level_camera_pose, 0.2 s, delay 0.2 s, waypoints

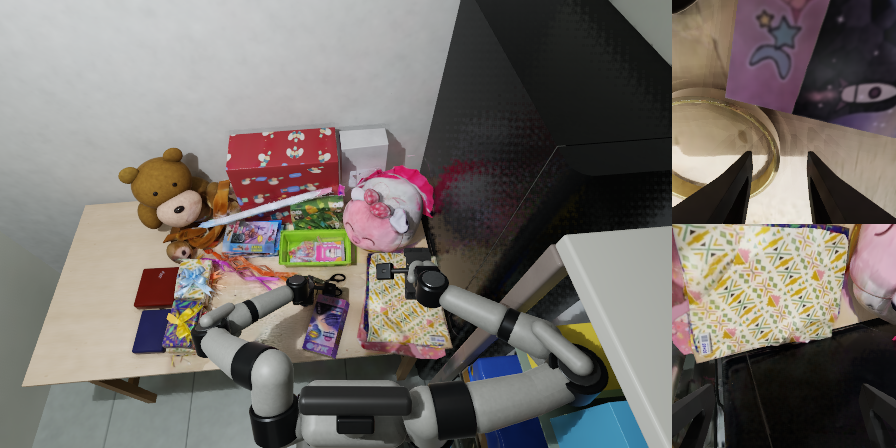R 193 969 462, 2 95 31, 2 -31 95, 89. L -141 1271 518, -1 100 -1, -1 -1 -100, 34. Camera 1296, -2 83 55, 100 3 0
R548742366502595531502469595089 L465818380499600499499499400034

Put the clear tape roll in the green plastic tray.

R549742366502595531502469595089 L464820380499600501499501400034
